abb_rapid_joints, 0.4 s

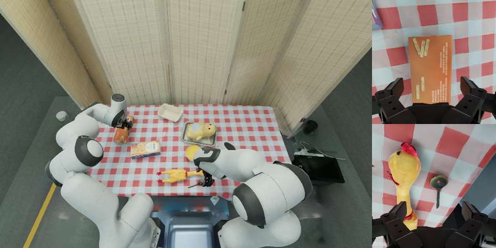R joints 20 -3 5 -162 53 147 1, 282 -62 70, -20 39 -90, -93 -37 4, 85. L joints 60 39 -47 -107 54 128 123, 603 485 102, 1 23 -97, 7 97 23, 85. Camera -83 10 1198, 56 2 -83, 4 -100 0
T_ROB_R: MoveAbsJ [20.1,-2.7,4.6,-162.0,52.9,146.6,0.9], vmax, fine, tool0;
T_ROB_R: g_MoveTo 84.8;
T_ROB_L: MoveAbsJ [59.5,38.9,-46.6,-106.6,53.6,128.0,123.3], vmax, fine, tool0;
T_ROB_L: g_MoveTo 84.9;

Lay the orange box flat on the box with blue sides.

T_ROB_R: MoveAbsJ [21.4,-5.5,5.7,-165.3,57.8,149.5,-2.4], vmax, fine, tool0;
T_ROB_R: g_MoveTo 85.0;
T_ROB_L: g_MoveTo 85.0;
